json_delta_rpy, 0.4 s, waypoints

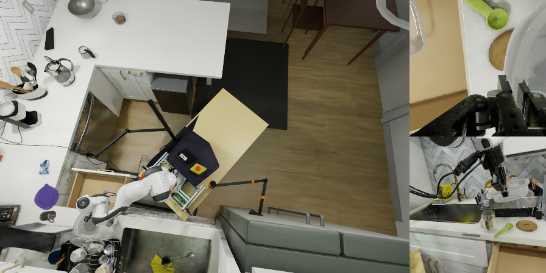R 491 -221 210, 38 -6 -92, 81 51 30, 11. Camera -145 292 1781, -21 -19 -96, -68 74 0

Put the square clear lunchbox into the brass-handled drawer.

{"arm": {"position": {"x": -45.7, "y": -160.0, "z": -32.6}, "rotation": {"roll": 4.0, "pitch": 5.0, "yaw": 1.8}, "grip": 0.00}}
